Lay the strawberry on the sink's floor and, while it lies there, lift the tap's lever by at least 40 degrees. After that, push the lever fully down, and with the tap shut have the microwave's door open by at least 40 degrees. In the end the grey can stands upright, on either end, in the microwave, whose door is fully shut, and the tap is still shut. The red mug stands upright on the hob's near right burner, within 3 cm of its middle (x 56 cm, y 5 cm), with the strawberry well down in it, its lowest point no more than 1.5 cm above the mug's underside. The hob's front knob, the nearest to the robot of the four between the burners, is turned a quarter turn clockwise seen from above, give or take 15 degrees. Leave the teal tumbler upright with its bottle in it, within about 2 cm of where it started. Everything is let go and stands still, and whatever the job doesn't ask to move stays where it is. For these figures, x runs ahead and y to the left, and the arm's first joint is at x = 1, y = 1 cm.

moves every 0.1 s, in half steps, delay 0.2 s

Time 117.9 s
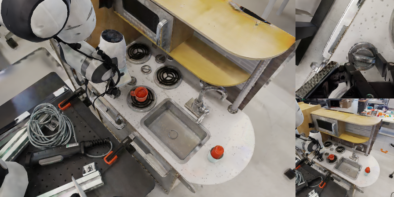C560 R464723385488599502526501596042e443561336

R494484502502506501514
R494476502502506501509
R498454499
R501436496
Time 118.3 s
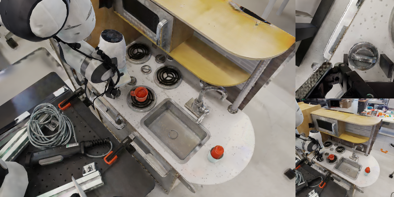C560 R464722385489599502528501596055e443560336

R506420486
R514410477
R517422472
R516436470
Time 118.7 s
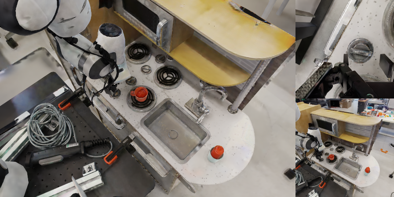C560 R465714385490599503528500596055e441554333

R510464476
R504484484
R500498494
R499504498
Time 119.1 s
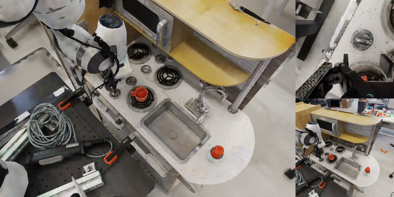C560 R468705382490599503530500595055e439546328

R501504502
R502504501
R503504503
R501504504
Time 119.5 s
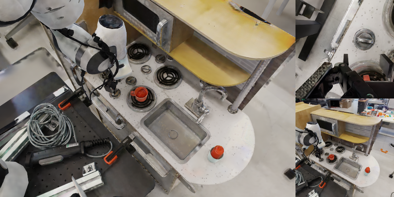C560 R467704381490599503530501595055e439545328

R500504506
R500504506
R500504506
R502504506
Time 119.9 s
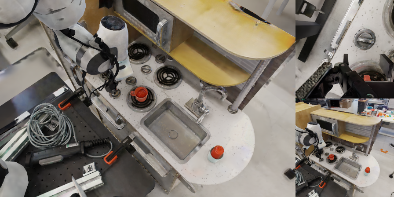C560 R468704380488599504530500595055e440545327

R502504506
R503504503
R503506503
R502506501
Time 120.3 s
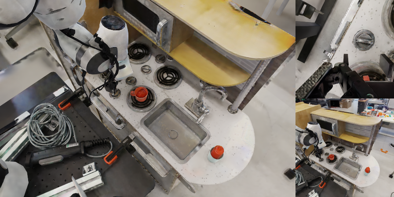C560 R467704381488599504530500595055e440545327

R500506500
R500506500
hold
hold
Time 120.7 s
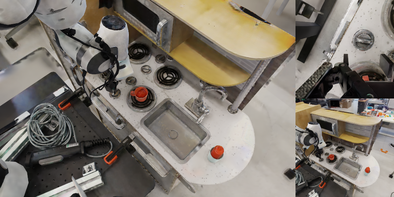C560 R467704381488599504530500595055e440546327

hold
hold
hold
hold
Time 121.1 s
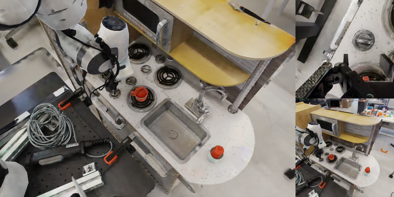C560 R467705381488599504530500595055e440546327

hold
hold
hold
hold
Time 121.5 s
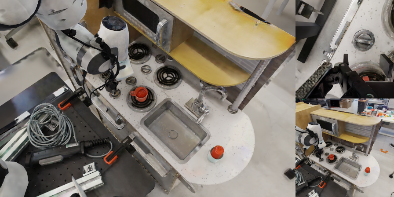C560 R467705381488599504530500595055e440546327

hold
hold
hold
hold
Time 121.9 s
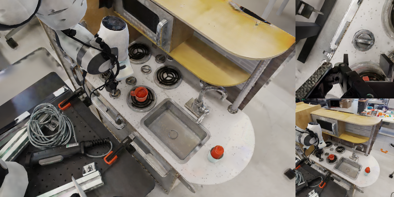C560 R467705381488599504530500595055e440546327

hold
hold
hold
hold
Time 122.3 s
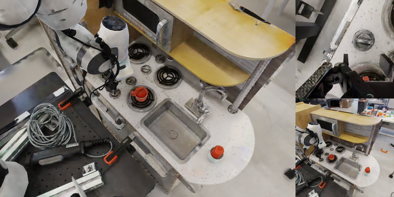C560 R467705381488599504530500595055e440546327

done
